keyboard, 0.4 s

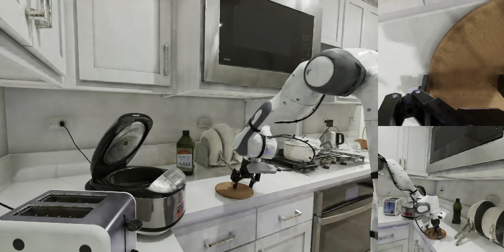R 275 386 903, -14 97 21, -96 -9 -25, 86. Camera 392, 0 8 100, 100 -1 0

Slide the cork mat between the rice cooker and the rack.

> a20 f3 s1 i1 x1
